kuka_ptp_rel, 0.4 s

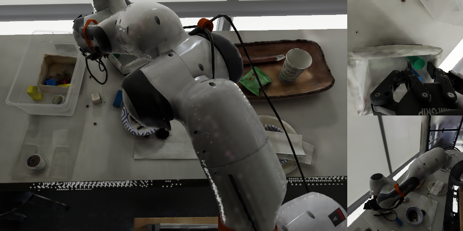R joints 31 57 -3 -69 3 143 80, 723 404 79, 24 13 -96, 76 59 27, 41. Camera -2 171 870, 46 0 -89, -1 -100 -1

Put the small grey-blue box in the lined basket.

PTP_REL {A1 -4.50, A2 -7.43, A3 3.88, A4 -10.08, A5 -0.44, A6 1.13, A7 -17.98}
GRIP(50.6)
